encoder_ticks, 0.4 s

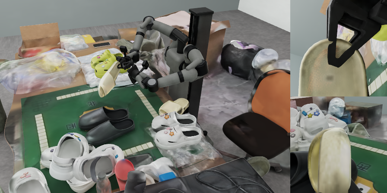R joints -110 42 -106 -113 103 -37 9, 462 46 233, 73 68 5, 68 -73 -4, 7. L joints -85 73 -80 -95 24 -59 -15, 419 121 243, 30 -95 -9, -40 -5 -91, 89. Camera 798 1497 1013, -28 -78 -56, -94 34 0
796,2529,837,767,3222,1626,2150,7,1075,2873,1136,963,2326,1382,1879,89

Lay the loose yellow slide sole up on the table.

735,2494,747,814,3148,1600,2144,0,1010,2983,1089,928,2377,1348,1695,90
